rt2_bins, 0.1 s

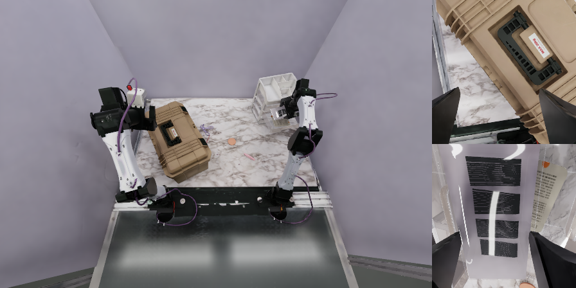R 502 -407 172, 40 -19 -90, -90 -25 -35, 74. L 269 339 371, 70 -12 -71, -17 -99 0, 86. Camera -173 42 953, 49 -2 -87, -2 -100 1

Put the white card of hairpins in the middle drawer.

0 125 129 120 129 131 128 74 128 128 128 128 128 128 0
